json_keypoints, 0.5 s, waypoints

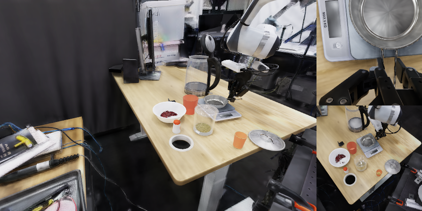R 491 -228 52, 14 22 -97, 84 -55 -1, 24. Camera 204 528 418, 66 -58 -49, -67 -75 -2
{"arm": {"points": [474.4, -254.2, 168.3, 472.6, -216.1, 52.4, 509.0, -240.0, 52.2]}}

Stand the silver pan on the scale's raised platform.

{"arm": {"points": [476.2, -255.0, 169.2, 484.5, -223.4, 53.3, 501.2, -234.3, 53.3]}}
